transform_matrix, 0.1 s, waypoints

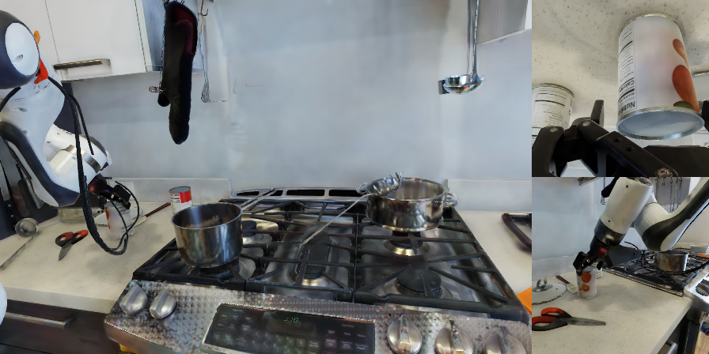R 453 -484 99, 25 -56 -79, 91 42 -1, 88. Camera -563 1 428, 61 -75 -26, -79 -61 -8
matrix: -0.340 0.907 0.248 0.453 0.712 0.420 -0.562 -0.484 -0.614 -0.015 -0.789 0.099; gripper: 0.088

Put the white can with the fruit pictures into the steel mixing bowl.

matrix: -0.331 0.907 0.259 0.464 0.716 0.420 -0.558 -0.495 -0.615 0.001 -0.788 0.084
